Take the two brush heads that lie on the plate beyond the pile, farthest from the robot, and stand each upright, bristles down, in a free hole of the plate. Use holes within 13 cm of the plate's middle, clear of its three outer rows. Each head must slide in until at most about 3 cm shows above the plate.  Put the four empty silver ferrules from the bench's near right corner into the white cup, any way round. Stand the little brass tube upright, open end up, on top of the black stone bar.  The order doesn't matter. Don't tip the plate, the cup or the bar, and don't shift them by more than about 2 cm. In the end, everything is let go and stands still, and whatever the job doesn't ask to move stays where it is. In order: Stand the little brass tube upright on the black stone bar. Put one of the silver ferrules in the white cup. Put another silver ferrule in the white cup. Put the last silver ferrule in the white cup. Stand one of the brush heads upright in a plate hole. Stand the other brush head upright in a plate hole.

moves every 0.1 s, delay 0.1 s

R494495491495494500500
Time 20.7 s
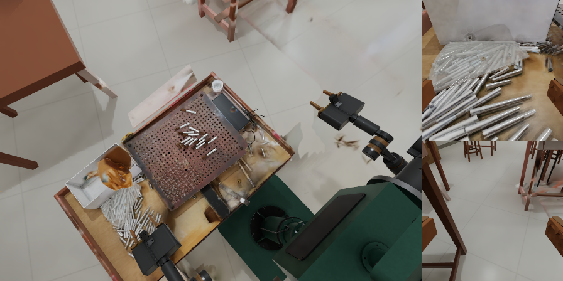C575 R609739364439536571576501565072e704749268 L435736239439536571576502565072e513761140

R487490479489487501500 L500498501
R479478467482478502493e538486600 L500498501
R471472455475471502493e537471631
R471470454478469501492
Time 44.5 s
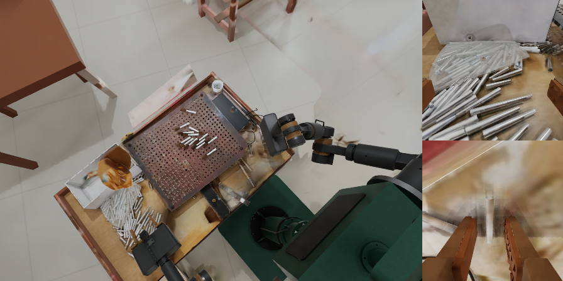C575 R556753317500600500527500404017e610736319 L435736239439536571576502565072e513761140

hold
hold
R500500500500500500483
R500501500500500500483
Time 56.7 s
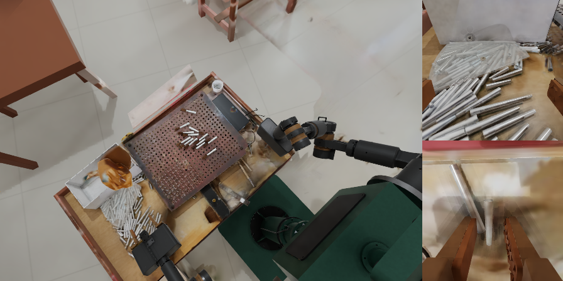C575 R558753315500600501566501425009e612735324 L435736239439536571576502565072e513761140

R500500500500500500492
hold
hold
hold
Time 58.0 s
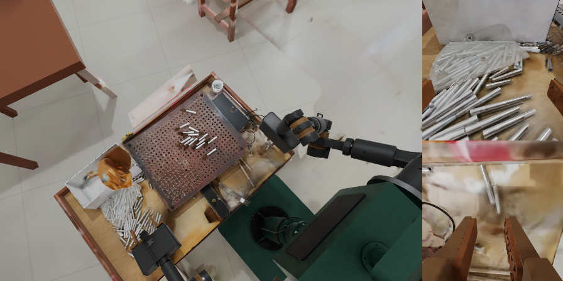C575 R558739315500600501567500425017e604728324 L435736239439536571576502565072e513761140

hold
R501510499500494501500
R502519498500489501500
R504523498500490500500
R503525498500491500500
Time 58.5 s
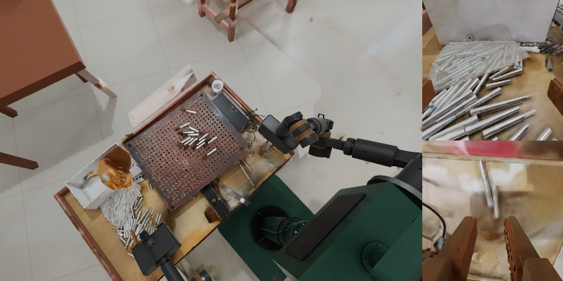C575 R558744314499600500574501433017e607731325 L435736239439536571576502565072e513761140

R502521499500495500500
R501516500
R501508500
R501502500
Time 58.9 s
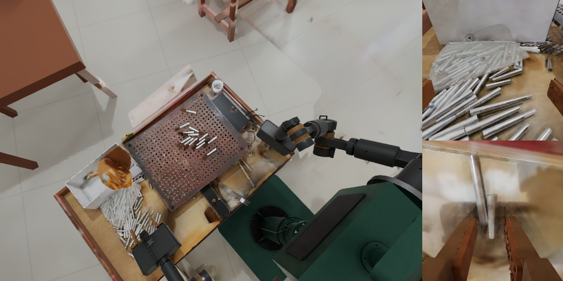C575 R559752314499600500578501437017e612734326 L435736239439536571576502565072e513761140

hold
hold
R500502500
R500503500
R500503500
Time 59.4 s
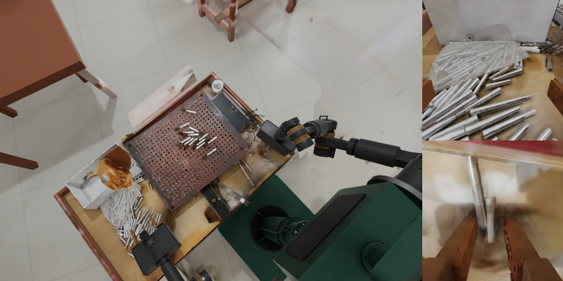C575 R559752314499600500578501437017e613735326 L435736239439536571576502565072e513761140

R500503500
R500503500
R500503500
hold
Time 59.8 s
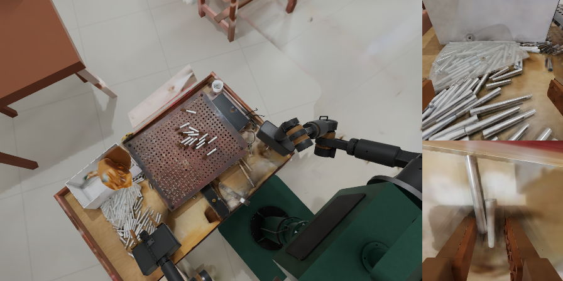C575 R559754314499600500578501437017e614735326 L435736239439536571576502565072e513761140

hold
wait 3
R500501500
R500501500500500500483
R500501500500500499483
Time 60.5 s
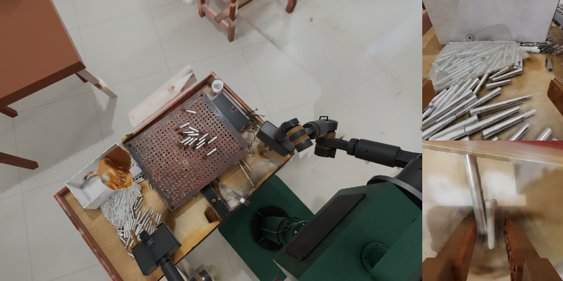C575 R559754314499600500578501438013e614735326 L435736239439536571576502565072e513761140

R500501500500500499492
R500499500500500500493
R500500500500500500493
R500500500500500500493
R500488500500502500506
R500476500500504500500
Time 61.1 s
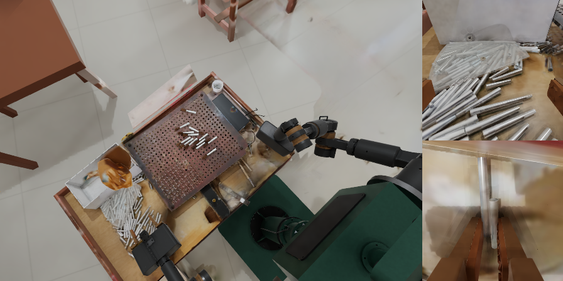C575 R559753314500600500578500437008e613735326 L435736239439536571576502565072e513761140

R493467508500513503500
R486462516500521506500
R479470524500527509500
R474480529501532511500
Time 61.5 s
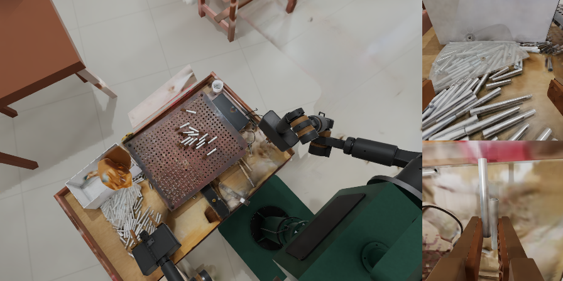C575 R555740319494600501560505420008e606729326 L435736239439536571576502565072e513761140

R473485534501534511500
R472487535500534511500
R468490541499526516500e501501500
R463493545500518522500e508509501
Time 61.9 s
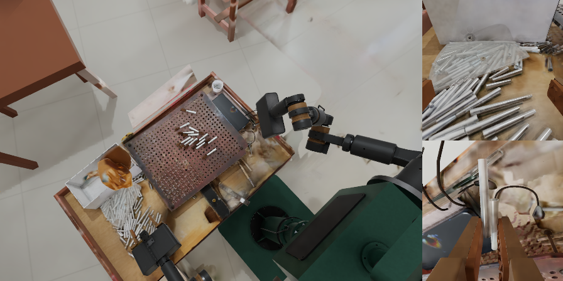C575 R542733334477597509512512401008e605726328 L435736239439536571576502565072e513761140

R463498546499516522500
R464501548499514521500
R463502549500514521500
R464502549500514521500e510515492
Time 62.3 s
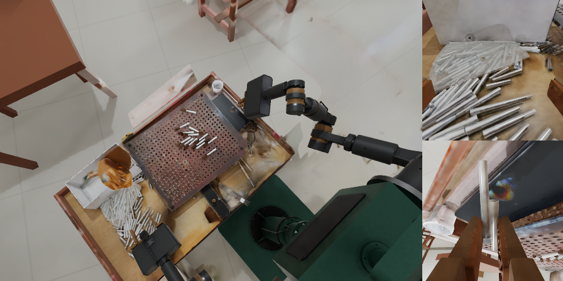C575 R524731355448583517484511402008e610730329 L435736239439536571576502565072e513761140

R466503545499513520500e506514488
R468503541499512519500
R479503528500508513500
R488503516499505507500
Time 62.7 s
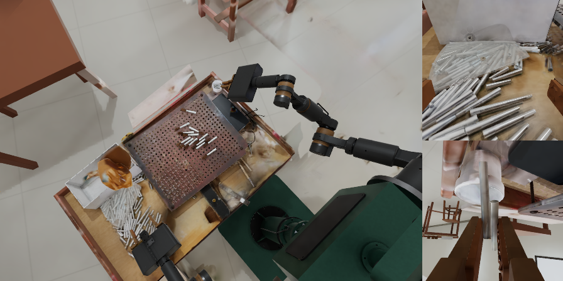C575 R509732375429564530463502407008e613735326 L435736239439536571576502565072e513761140

R494501508499503503500
hold
hold
hold
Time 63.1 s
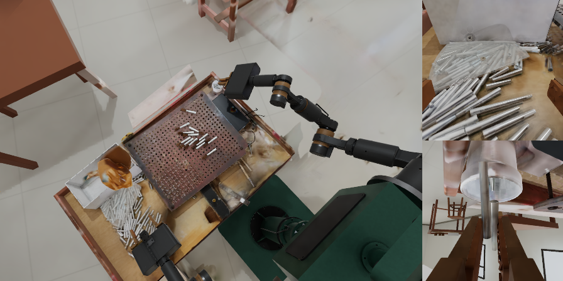C575 R507732377428562531461500408008e613736326 L435736239439536571576502565072e513761140

hold
R496506501
R491512503
R494514502
R499514500
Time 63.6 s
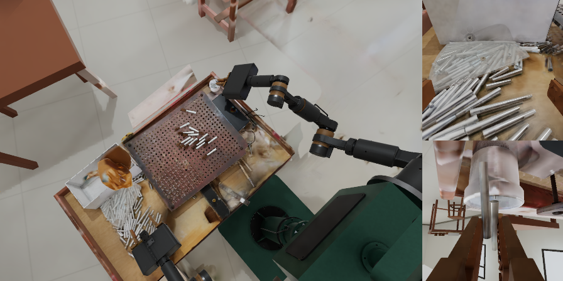C575 R505736378428562531460500408008e613736325 L435736239439536571576502565072e513761140

R500509500500500500514
R500503500
R500501500500500500495
R500501500500500500493
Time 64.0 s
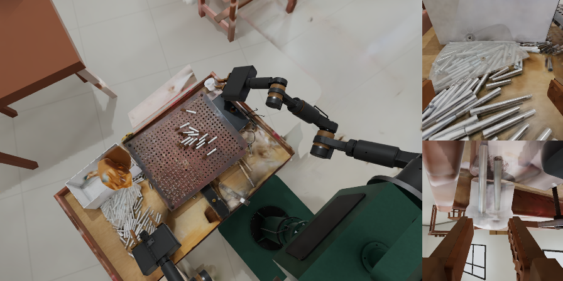C575 R505738378428562531460500408015e614737324 L435736239439536571576502565072e513761140

R500500500500500500495
hold
hold
hold
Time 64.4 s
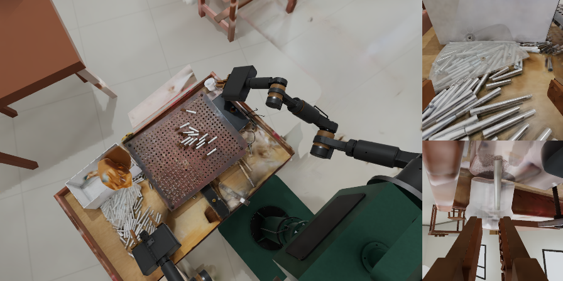C575 R505738378428562531460500408010e613737324 L435736239439536571576502565072e513761140

hold
R501500499499501497500
R502501498497503493500
R502500497494505489500
R502500495492507485500
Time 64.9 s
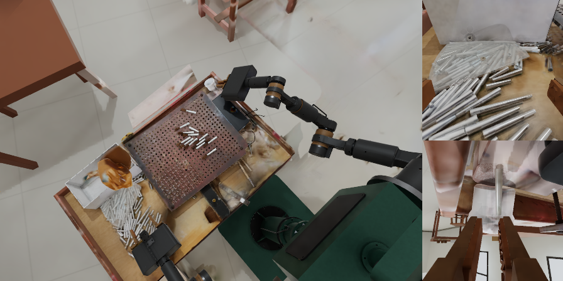C575 R506739378434569531457500410010e610733325 L435736239439536571576502565072e513761140

R501499495492507485505
R501499496493506486505
R501498497495504490500
R500498498497503494500
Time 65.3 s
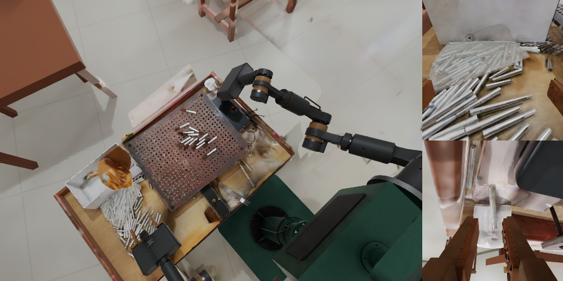C575 R507739376455585528448501415015e600721328 L435736239439536571576502565072e513761140

R500499500499502498500
hold
hold
hold
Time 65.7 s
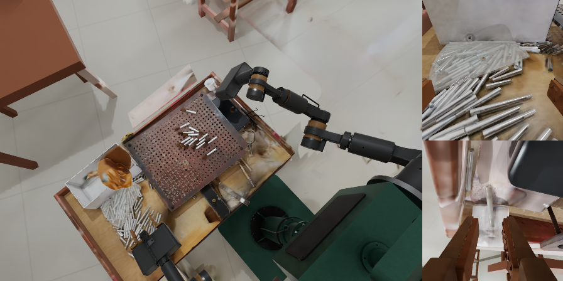C575 R507739375457586527447501415015e598718328 L435736239439536571576502565072e513761140

hold
R499502500500497501500
R499505501501495502500
R500509502502492504500
R500512502503490505500
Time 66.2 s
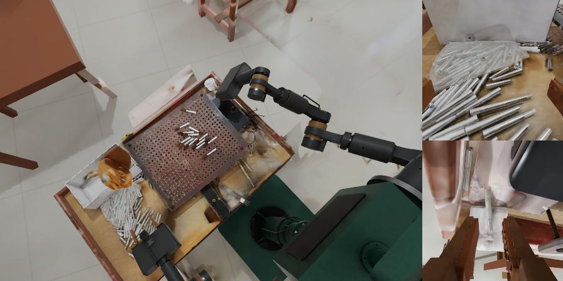C575 R507740375454585526452500412015e599720329 L435736239439536571576502565072e513761140

R501510502502493503500
R501506501501496502500
R500502501
hold
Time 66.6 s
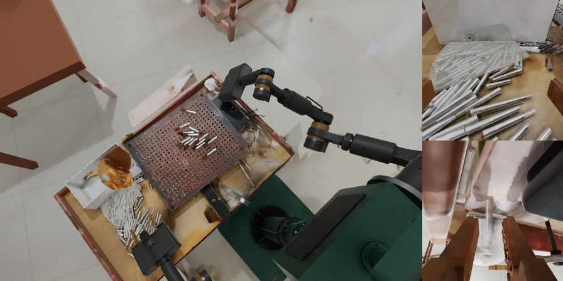C575 R506744376447582523460501408015e604725329 L435736239439536571576502565072e513761140

hold
hold
R499502500
R498504501
R498504502
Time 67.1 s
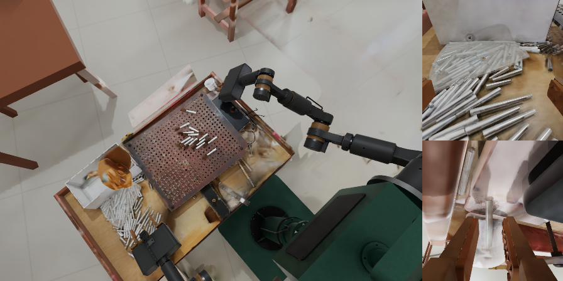C575 R506744376447582523460501408015e604725329 L435736239439536571576502565072e513761140

R498503502
R499501501
hold
hold
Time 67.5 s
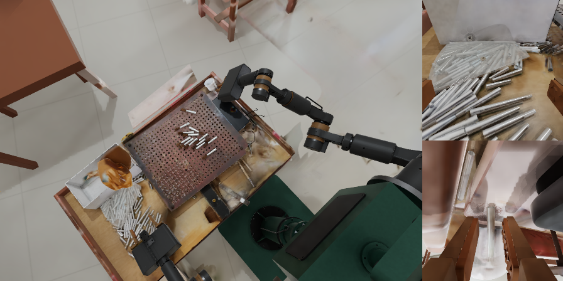C575 R506746377447582523460501408015e604725329 L435736239439536571576502565072e513761140

hold
R500500500500500500485
R500501500500500500485
R500501500500500500494
hold
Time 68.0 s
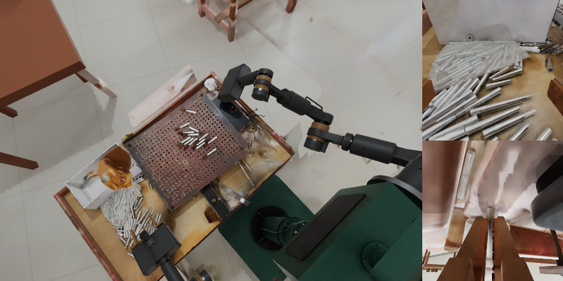C575 R506746377447582523460501408003e604725329 L435736239439536571576502565072e513761140

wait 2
R501496499500500500506
R503492499
R503487499
R503483499
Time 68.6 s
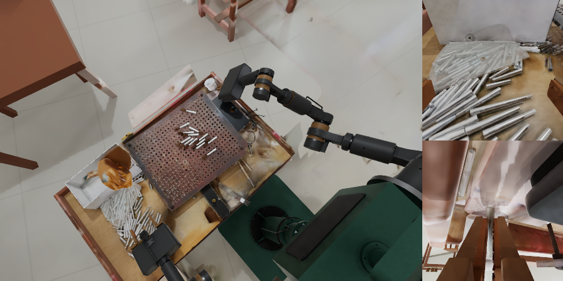C575 R506744376447582523461501408003e604725329 L435736239439536571576502565072e513761140

R502484499
R501487499
R501493500
hold
